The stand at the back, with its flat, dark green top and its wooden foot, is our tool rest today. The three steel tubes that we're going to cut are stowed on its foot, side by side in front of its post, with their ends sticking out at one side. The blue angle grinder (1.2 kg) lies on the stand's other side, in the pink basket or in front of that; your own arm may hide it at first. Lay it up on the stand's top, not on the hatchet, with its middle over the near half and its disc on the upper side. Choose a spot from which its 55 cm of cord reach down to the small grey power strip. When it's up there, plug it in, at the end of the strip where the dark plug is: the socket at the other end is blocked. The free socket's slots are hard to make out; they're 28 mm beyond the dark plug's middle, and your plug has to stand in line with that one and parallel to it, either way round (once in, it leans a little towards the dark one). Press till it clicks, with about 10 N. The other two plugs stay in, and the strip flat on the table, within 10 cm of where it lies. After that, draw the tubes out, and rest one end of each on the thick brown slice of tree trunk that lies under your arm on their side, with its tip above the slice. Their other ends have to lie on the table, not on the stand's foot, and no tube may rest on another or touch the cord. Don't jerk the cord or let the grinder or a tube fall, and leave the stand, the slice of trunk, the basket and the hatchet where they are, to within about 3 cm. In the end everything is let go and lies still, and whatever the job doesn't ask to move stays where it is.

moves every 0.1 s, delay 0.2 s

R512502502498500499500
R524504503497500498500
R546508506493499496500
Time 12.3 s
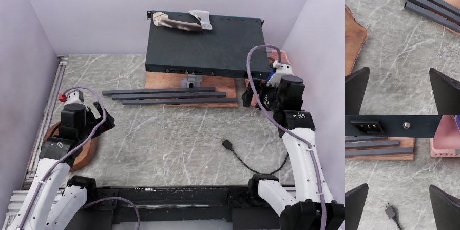C559 R580678377491554584599516500089 L438695362505560580589461524089

R561506509492497494500
R571505514490494492500
R573504517490491490500
R564508525488489489500
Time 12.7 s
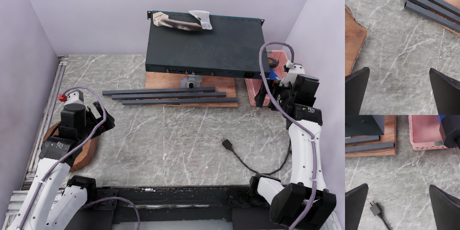C559 R596683378498562579599514491089 L438695362505560580589461524089

R556507532488488488500
R539511549486489487500
R529516559484491486500
R516519568482494485500
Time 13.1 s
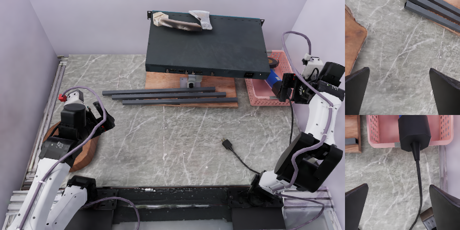C559 R619688387501573568600505493089 L438695362505560580589461524089

R505520572481495484500
R502517563482497485500
R502515551483499487500
R504510531486501489500
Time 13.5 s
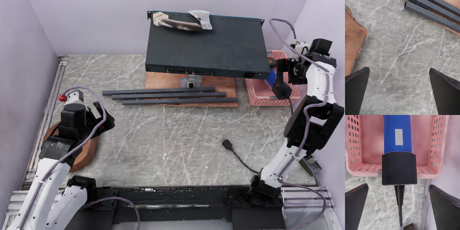C559 R623696411505584555600493502089 L438695362505560580589461524089

R505505518489502492500
R503501503492502495500
R501496497495501497500
R500495495497500498500
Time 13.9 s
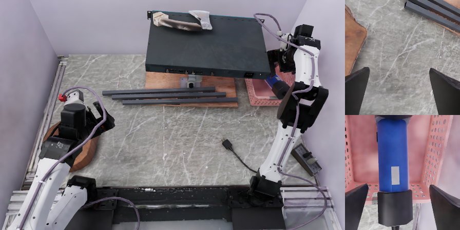C559 R624701426513589544599484505089 L438695362505560580589461524089

R499494497
R499493500
R499493501
R499494502
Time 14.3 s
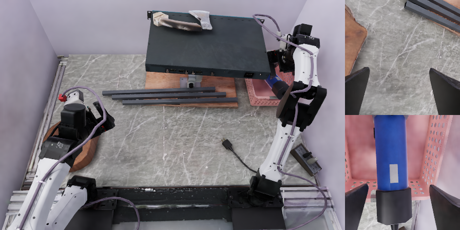C559 R624701424514590541598483504089 L438695362505560580589461524089

R498498501
hold
hold
hold
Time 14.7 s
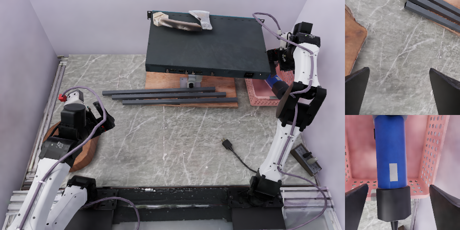C559 R623699425514590542598482504089 L438695362505560580589461524089

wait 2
R499511505500499500500
R497522509500498501500
R496538514500497501500
R496552519500496502500
R498556519500497501500
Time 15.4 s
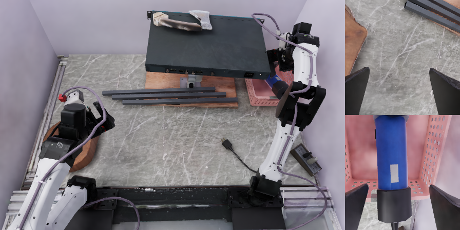C559 R623702426514590541598482506089 L438695362505560580589461524089

R500551520
R500537518503499501500
R500524516504499500500
R500512513505499500492
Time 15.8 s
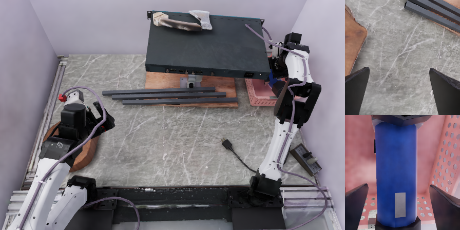C559 R623719429513592537598483508089 L438695362505560580589461524089

R499507508504499501492
R498506505502499501494
R498505503
R498505502
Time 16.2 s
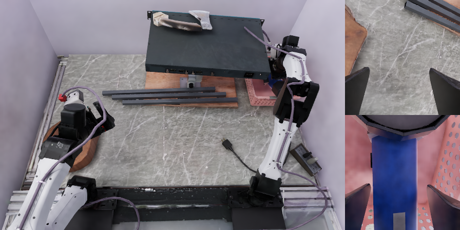C559 R623720431513591540598482508081 L438695362505560580589461524089

R498505502
R498505502501499501492
R498505501501500501492
R498504500500500501494
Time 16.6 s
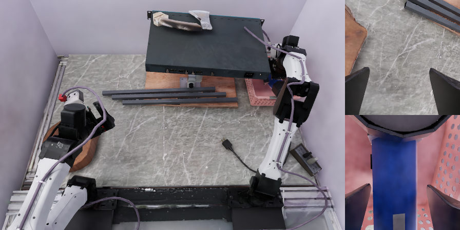C559 R623721432513590541598482508079 L438695362505560580589461524089

R499502500
hold
hold
R500499501500500500462
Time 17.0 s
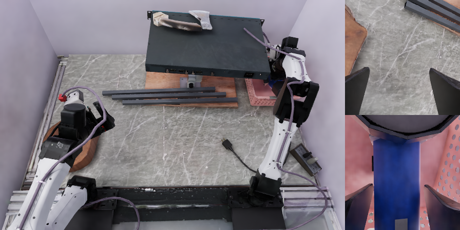C559 R623722432512590541598483509073 L438695362505560580589461524089

R500499500500500500462
R500499500500500500473
R500499500500500500479
R500499500500500500479
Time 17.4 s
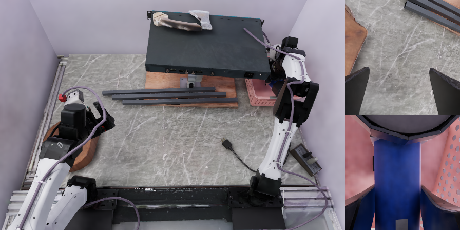C559 R623722432512590541598483509058 L438695362505560580589461524089

R500499500500500500479
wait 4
R500489503
R500479505
R500465507502500500490
R499451509505500499490
R499430508513500499490
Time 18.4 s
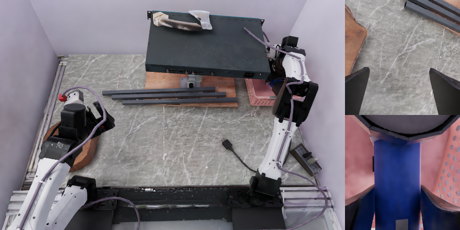C559 R623722432511592538598484509058 L438695362505560580589461524089

R499409509521500499490
R500390511530500498490
R502369513537501498490
R505350510542501496490
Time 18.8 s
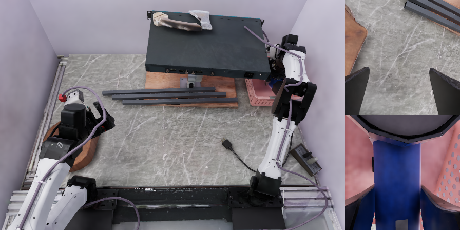C559 R622722431508593535599487510058 L438695362505560580589461524089

R508335514547501494490
R512334503546502491490
R514341491542502490490
R515354476536502490490
